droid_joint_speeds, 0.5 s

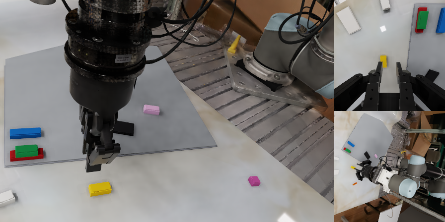R joints -5 -69 86 -106 -90 19, 626 48 69, -1 0 -100, -39 -92 0, 29. Camera 833 290 427, -65 -45 -61, -70 67 25

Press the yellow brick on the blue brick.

[0.02, -0.01, 0.03, -0.03, 0.00, 0.02, 0.68]
